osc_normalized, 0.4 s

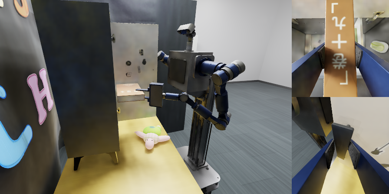R 207 -224 553, -29 78 -55, 94 35 0, 29. L 405 36 458, 79 -61 1, 0 -1 -100, 40. Camera 673 926 768, -32 -88 -34, -94 34 0

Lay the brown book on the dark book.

[0.000, 0.001, 0.001, 0.000, 0.000, 0.000, 0.45, 0.313, -0.050, -0.026, 0.005, -0.003, 0.064, 0.23]
